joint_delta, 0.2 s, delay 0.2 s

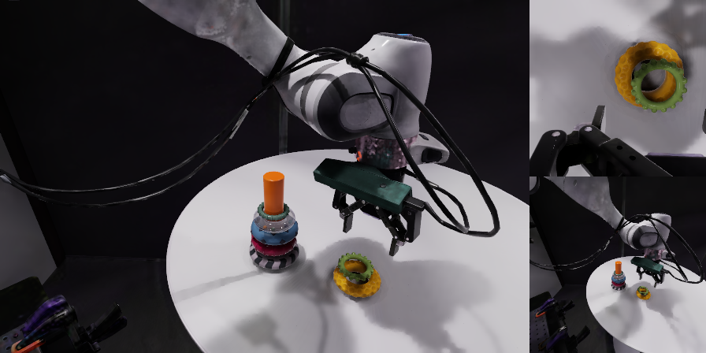R joints -14 37 -9 -94 8 131 -26, 638 -258 94, 0 0 -100, -1 100 0, 89. Camera 181 -469 489, 61 63 -48, 71 -70 -2

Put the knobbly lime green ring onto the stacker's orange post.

R501502508479499524487500
